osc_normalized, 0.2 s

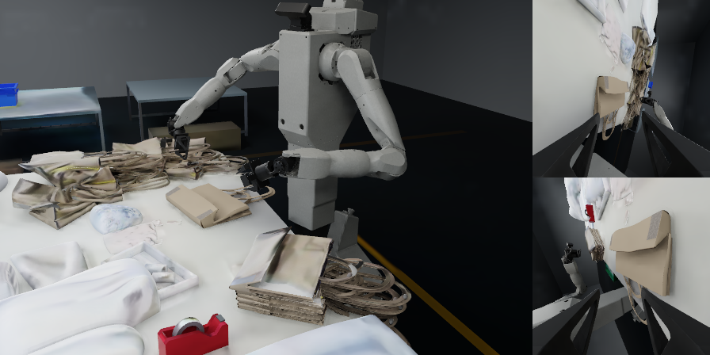R 371 -510 207, 26 84 -47, -14 -45 -88, 62. L 506 130 279, 27 -84 -47, 13 -46 88, 62. Base. Head 0 52. Camera 1614 1594 960, -60 -72 -34, -77 64 0

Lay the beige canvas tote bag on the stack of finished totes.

[-0.013, 0.020, -0.074, 0.014, 0.012, -0.009, -0.37, -0.046, -0.154, -0.061, -0.042, -0.019, -0.036, -0.37, 0.000, 0.000, 0.000, 0.000, 0.000]
